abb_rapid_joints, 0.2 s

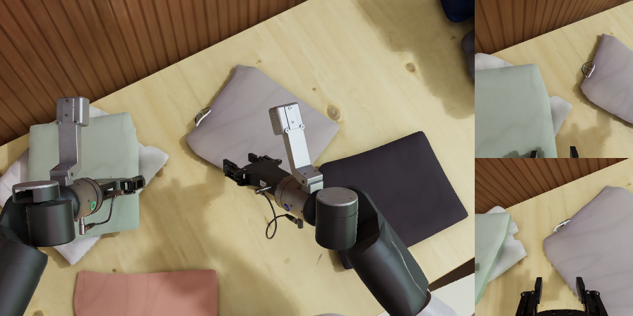R joints -16 7 -7 -125 51 50 -35, 421 -138 98, 73 21 -65, -10 -91 -40, 45. L joints -58 40 71 -92 -105 54 28, 488 62 101, 27 -41 -87, -50 -83 24, 45. Camera 109 41 1092, 31 -17 -94, -48 -88 0
T_ROB_R: MoveAbsJ [-16.3,6.9,-6.9,-125.1,50.7,50.0,-35.1], vmax, fine, tool0;
T_ROB_R: g_MoveTo 45.5;
T_ROB_L: MoveAbsJ [-58.3,39.6,70.9,-91.7,-104.9,53.8,27.9], vmax, fine, tool0;
T_ROB_L: g_MoveTo 45.0;

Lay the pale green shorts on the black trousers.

T_ROB_R: MoveAbsJ [-10.6,3.4,-12.1,-121.2,51.8,49.3,-42.0], vmax, fine, tool0;
T_ROB_R: g_MoveTo 45.6;
T_ROB_L: MoveAbsJ [-59.9,40.8,71.0,-88.5,-100.9,55.4,23.5], vmax, fine, tool0;
T_ROB_L: g_MoveTo 46.4;
